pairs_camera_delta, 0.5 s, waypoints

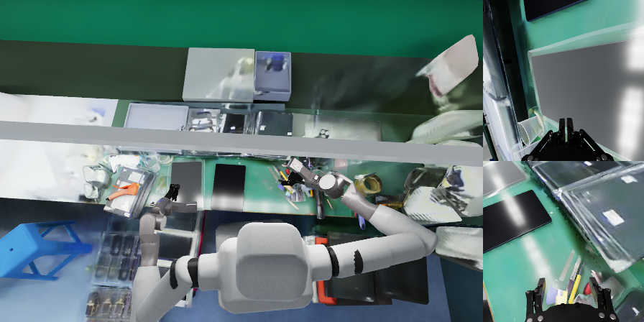R 206 64 1185, -57 -13 81, 55 -79 26, 70. L -315 126 1238, 15 -42 90, -7 90 43, 3. Camera 1258, -2 -33 -95

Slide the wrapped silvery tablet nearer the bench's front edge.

R: position x=+0 y=+0 z=+0 grip=+1 | L: position x=-46 y=-41 z=+17 rotation rx=-6.1 ry=-3.5 rz=-2.7 grip=+1
